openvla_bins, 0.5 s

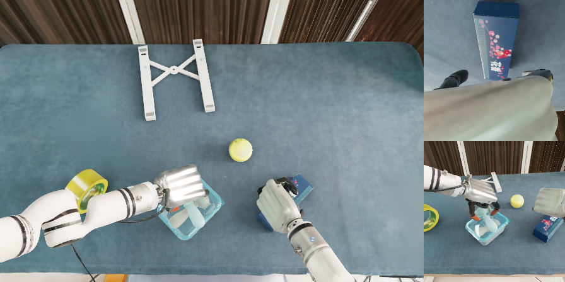R 186 144 793, 44 8 89, -69 -61 39, 84, tips 3 87 132, -1 154 139, -16 90 98, -25 93 73, -49 92 72. L -63 147 789, -1 40 92, 87 -44 20, 46, tips -26 86 125, -17 125 154, 4 76 101, 21 83 94, 39 86 86. Camera 866, 1 -40 -92

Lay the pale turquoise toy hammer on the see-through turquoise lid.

128 128 128 128 128 128 216 128 128 128 128 128 128 128 128 128 128 128 128 128 128 128 128 128 129 128 129 128 0 129 134 117 130 115 124 128 128 128 128 128 128 128 128 128
